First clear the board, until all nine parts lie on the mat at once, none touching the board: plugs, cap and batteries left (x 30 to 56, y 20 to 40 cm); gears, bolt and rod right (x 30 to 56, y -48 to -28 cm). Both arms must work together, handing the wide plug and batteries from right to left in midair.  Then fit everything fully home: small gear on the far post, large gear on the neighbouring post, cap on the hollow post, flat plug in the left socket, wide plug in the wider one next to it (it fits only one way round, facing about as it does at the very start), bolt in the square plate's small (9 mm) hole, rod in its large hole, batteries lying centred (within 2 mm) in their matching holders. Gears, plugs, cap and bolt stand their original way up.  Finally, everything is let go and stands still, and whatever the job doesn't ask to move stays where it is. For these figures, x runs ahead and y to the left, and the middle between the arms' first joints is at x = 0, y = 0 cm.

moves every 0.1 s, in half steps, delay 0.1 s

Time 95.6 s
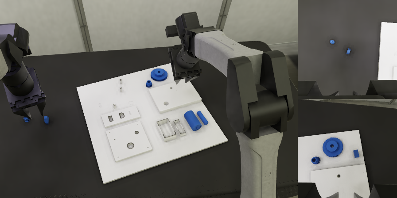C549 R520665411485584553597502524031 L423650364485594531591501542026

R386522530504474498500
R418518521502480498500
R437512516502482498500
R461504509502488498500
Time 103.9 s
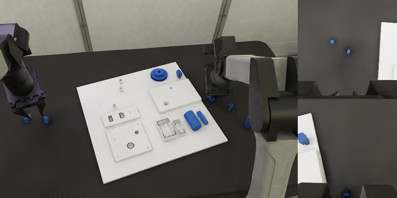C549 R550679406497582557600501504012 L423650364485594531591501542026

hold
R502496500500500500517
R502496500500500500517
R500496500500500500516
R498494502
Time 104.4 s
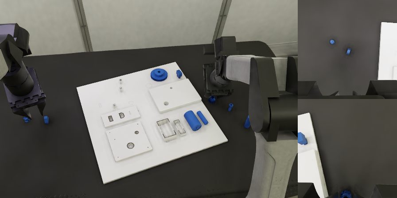C549 R551679406498582557600500503030 L423650364485594531591501542026

R496494504
R496494504
R495474508506498502500
R495456510510498503500
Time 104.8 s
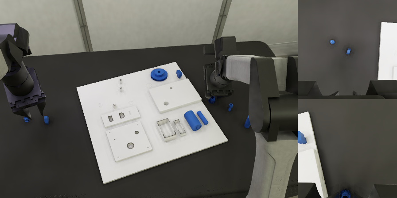C549 R551679406498583556600500503029 L423650364485594531591501542026

R495442512512498501500
R495436514512498501500
R484430523514496503500
R473418536516494503500
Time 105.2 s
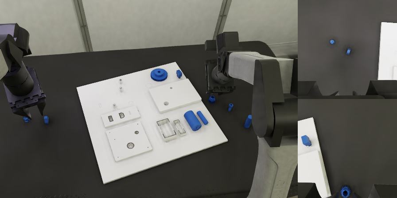C549 R551673405498581558600500503029 L423650364485594531591501542026

R420428559518484503505
R373446574518474505505
R330478581516466505511
R323526572508466505508
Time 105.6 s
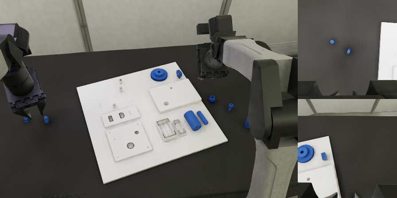C549 R540660414492574566599500511035 L423650364485594531591501542026

R348558558502472502509
R368558553500476502500
R401536547504482502506
R421520543506486504500
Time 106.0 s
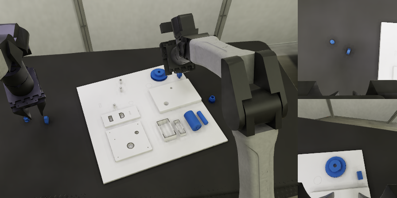C549 R517665422481573566596500527046 L423650364485594531591501542026

R448514529504490504500
R465518520502494502500
R475522512
R475526510
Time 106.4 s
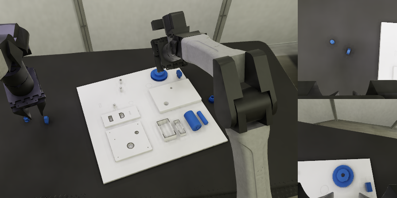C549 R512664425479571568595500530048 L423650364485594531591501542026

R475526508498494502500
R475526508498494502500
R480522505
R486512503
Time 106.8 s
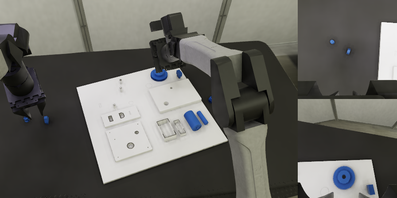C549 R511666426479571567595500530048 L423650364485594531591501542026

R492500503
R496494502
R498496502
hold
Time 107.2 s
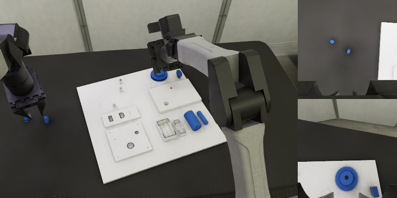C549 R509667427477571567595501532048 L423650364485594531591501542026

hold
R497512512
R492524524
R490536529
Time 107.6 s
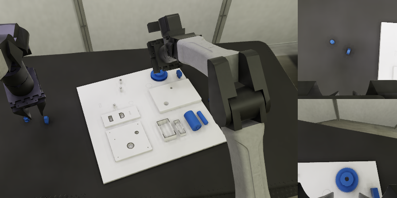C549 R509667428477570567595501532048 L423650364485594531591501542026

R492542526
R493536520
R495524516
R497512510
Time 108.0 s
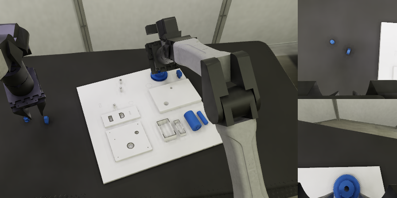C549 R507673432477571567595501532048 L423650364485594531591501542026

R497510510
R497514510
R497518510
R497522508
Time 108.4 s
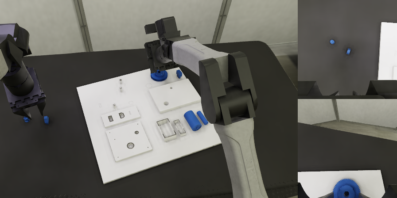C549 R506674435477570567595501532048 L423650364485594531591501542026

R497524508
R500518504
R500514500
R500508498
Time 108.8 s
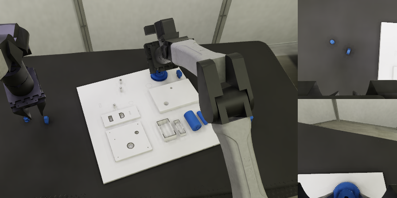C549 R506676436477570567595501532048 L423650364485594531591501542026

R500508498
R500508496
R502510496
R502510496
R502510496
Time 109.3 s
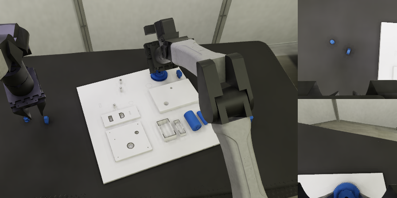C549 R506676436477570567595501532048 L423650364485594531591501542026

R502506496
R500504498
R500502498
hold
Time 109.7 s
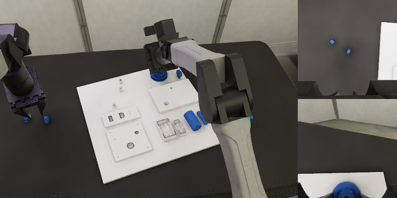C549 R506677436477571567595501532048 L423650364485594531591501542026

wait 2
R500500500500500500466
R500500500500500500466
R500500500500500500481
R502500500500500500486
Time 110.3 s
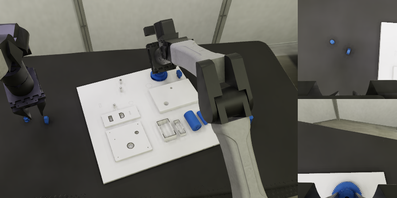C549 R506677436477571567595501532030 L423650364485594531591501542026

R502500500500500500486
R502500500500500500486
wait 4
R502458500506502502490
R500414502514502505490
R530374500516506505490
R558336498518512505490
R609354485514522505490
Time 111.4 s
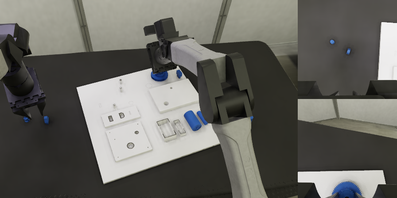C549 R507674434477572566595501532030 L423650364485594531591501542026

R660394475510532503490
R691448461502538500490
R693488457498540500490
R681508456498538500490
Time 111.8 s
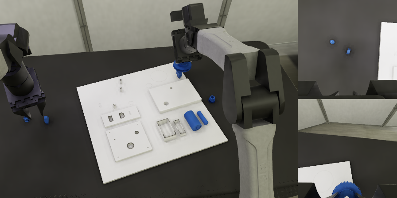C549 R530662430487571570598501518030 L423650364485594531591501542026

R673510456500538500490
R647512464506532500490
R624518470508528501490
R582518477508518501490
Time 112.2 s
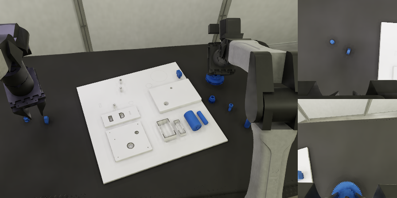C549 R557671424500573568600501499030 L423650364485594531591501542026

R553514482506512500490
R531504490508508501490
R522500494506506498490
R519504493504504500490
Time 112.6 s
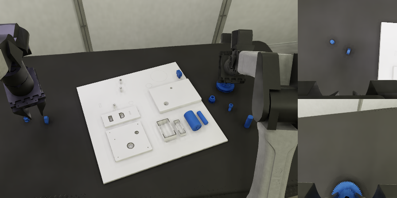C549 R564677422504572569600501493030 L423650364485594531591501542026

R519508493504504500490
R517506493
R515506489
R513502491
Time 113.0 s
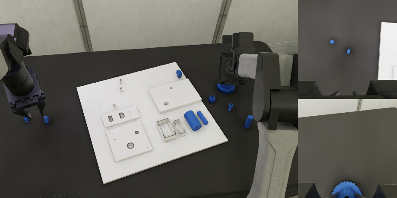C549 R565678422504571570600501493030 L423650364485594531591501542026

R513500493
R513500493
R513500493
R513500493
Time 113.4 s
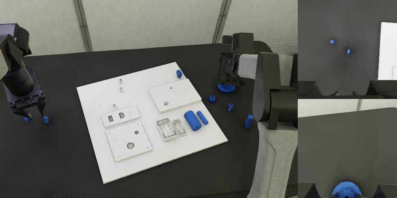C549 R565678422505571570600501493030 L423650364485594531591501542026

R511500491
R509500493
R507500492
R504500494
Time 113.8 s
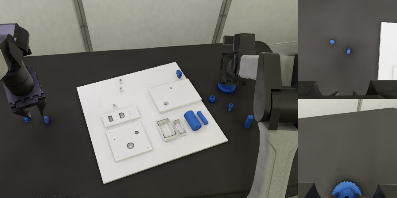C549 R566678422504570571600502493030 L423650364485594531591501542026

R504500494
R502500496
hold
hold
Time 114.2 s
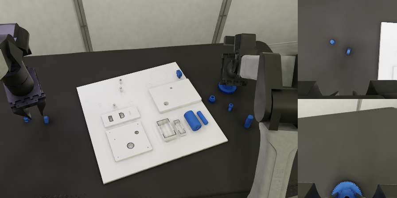C549 R566678422504571571600502492030 L423650364485594531591501542026

hold
R500498498500502498515
R500496500500502498515
R500496500500500500513
R498492506
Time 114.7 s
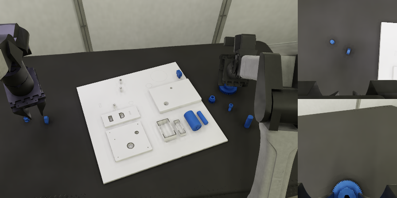C549 R567679421505571570600501491045 L423650364485594531591501542026

R498492506
R498492506
R497472508506500500500
R497454508510500501500
R497440508510500501500
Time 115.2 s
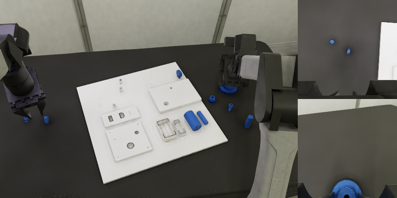C549 R567679420506572569600501491044 L423650364485594531591501542026

R495426512514498499500
R487418515516496499500
R481416519518492501500
R430436523520472503500
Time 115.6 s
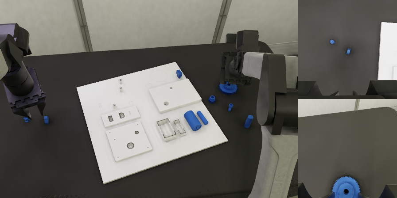C549 R567673418506572569600500491044 L423650364485594531591501542026

R380454530524452504500
R342476531528436506493
R316494526528426506493
R332502519526430506500
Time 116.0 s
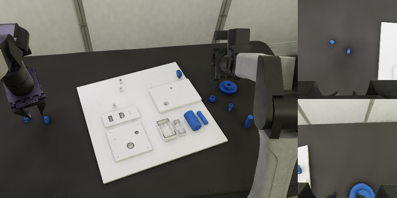C549 R558670421497566575600501504037 L423650364485594531591501542026

R355506514524436506500
R387510510516450505500
R407520506510460503500
R434524503506472502500
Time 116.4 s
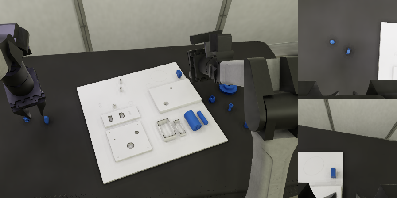C549 R536669423471555579594500534037 L423650364485594531591501542026

R452520503502478502500
R464516502502484502500
R468512504502486502500
R470512504502488502500
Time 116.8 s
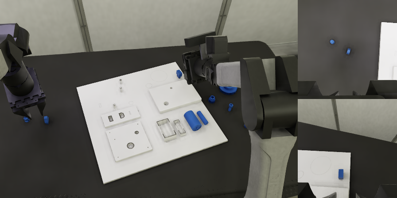C549 R533670423467554577592500540037 L423650364485594531591501542026

R472512506502490502500
R474510504500490502500
R482502505502494500500
R489492507
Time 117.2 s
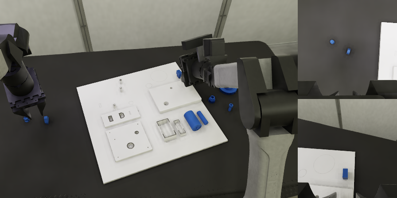C549 R530673423463555575590501543037 L423650364485594531591501542026

R497488510
R499490508
R502490506
R502490506
R502490506
R502492506
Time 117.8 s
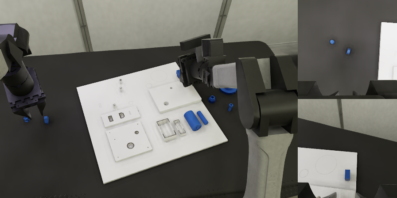C549 R529673423462554575590501544037 L423650364485594531591501542026

R502494504
hold
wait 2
R495504512
R490508523
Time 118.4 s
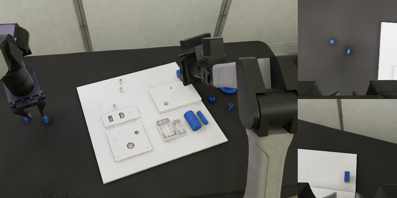C549 R529672424462553576590500544037 L423650364485594531591501542026

R489510521
R489522515
R491526513
R493526516
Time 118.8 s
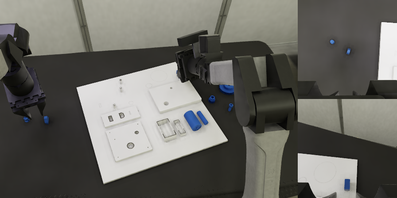C549 R527672428461552577589500545037 L423650364485594531591501542026

R495524512
R495522510
R495520510
R493522510
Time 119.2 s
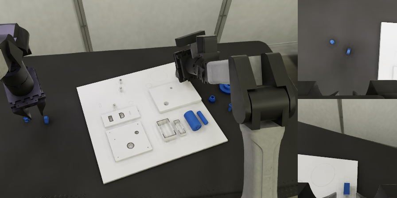C549 R526674430462552576589500545037 L423650364485594531591501542026

R493522510
R496520506
R500516502
R500512500
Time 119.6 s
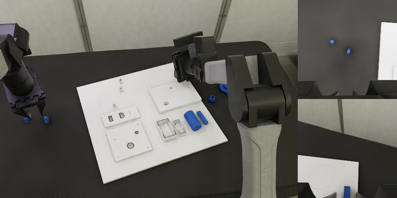C549 R525676432462552576589499545037 L423650364485594531591501542026

R500510500
R500510500
R502510500
R500508498
R500506498
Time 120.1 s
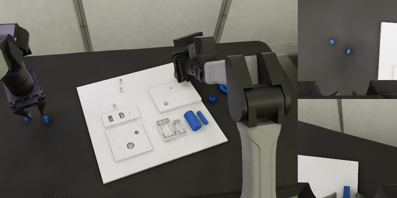C549 R525677432462553576589499545037 L423650364485594531591501542026

hold
hold
R500502498498500502464
R500502498498500502464
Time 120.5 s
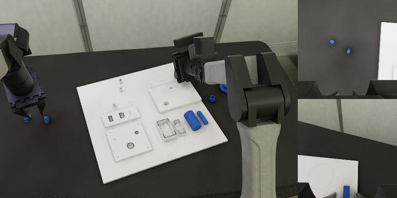C549 R525677432462553576590500544029 L423650364485594531591501542026

R500502500500500500479
R500502500500500500491
R500502500500500500491
R500502500500500500491
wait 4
R500456500506500500491
R500410500514500503491
R489366489520500503491
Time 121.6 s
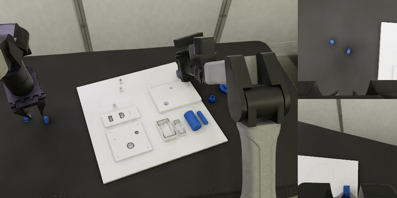C549 R525677432462553576590501544010 L423650364485594531591501542026

R479322481524500506491
R444340436524500508491
R417392394517500509491
R399454361511502511491
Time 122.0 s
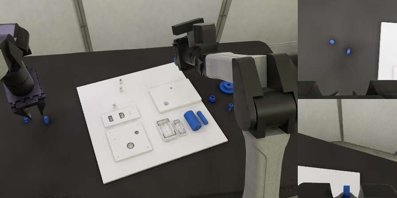C549 R519658427461544581590498544010 L423650364485594531591501542026

R400494355507504511491
R413500358507508511491
R421486364511512511491
R425474369515514511491 L522486505502500500500
